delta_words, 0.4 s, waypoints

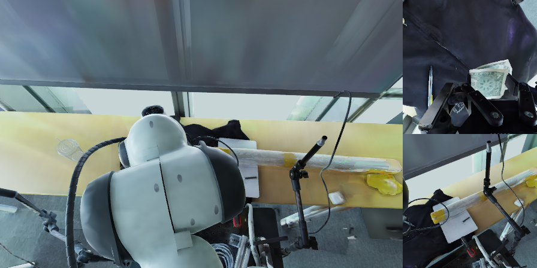R -156 892 378, -2 100 -5, -74 -4 -67, 64. Camera 1029, 0 87 50, 100 0 0

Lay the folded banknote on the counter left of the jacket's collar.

R left 177 down 5 away 31 tipaway 1 ccw 9 close 18
